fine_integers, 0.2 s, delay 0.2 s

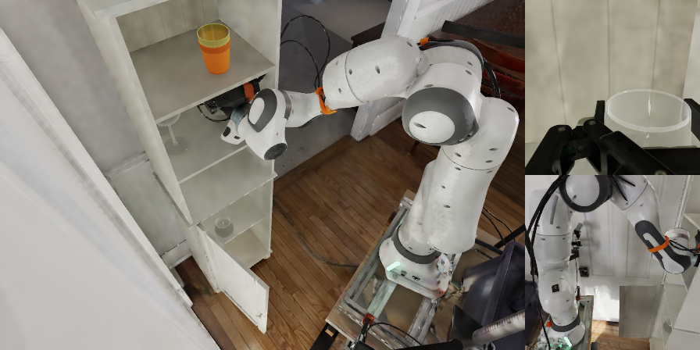R 733 40 718, 94 -33 -7, -33 -95 0, 73. Camera 99 598 1385, 37 -46 -81, -78 -63 0
73323,4032,71838,21123,-3561,19783,7293

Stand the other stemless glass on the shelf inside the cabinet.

73101,4008,71997,21105,-3562,19790,3277
